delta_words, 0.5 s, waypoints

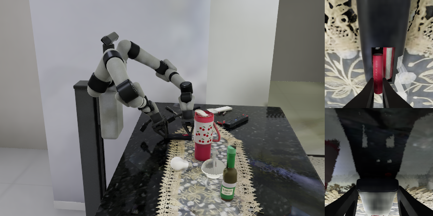R 19 778 1718, 48 88 -7, 14 0 99, 43. L 146 759 1694, 13 99 -2, 15 0 99, 9. Camera 800, 0 34 94, 100 0 0

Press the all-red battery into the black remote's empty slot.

R close 12 L left 2 down 3 tipaway 0 open 15
